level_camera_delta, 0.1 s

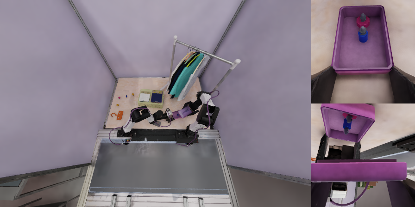R 274 847 355, -44 88 -15, 48 9 -87, 79. L 157 945 349, 96 19 23, 23 0 -97, 78. Camera 962, -3 88 47, 100 3 0

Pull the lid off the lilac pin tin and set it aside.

R580546487504463488480 L505488496499502495483
